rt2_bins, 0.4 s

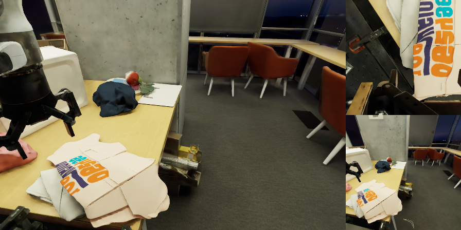R 420 62 200, 0 1 -100, 88 -47 -1, 84. Camera 199 -248 447, 83 17 -52, 21 -98 1

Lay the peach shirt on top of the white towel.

0 128 128 137 129 127 128 1
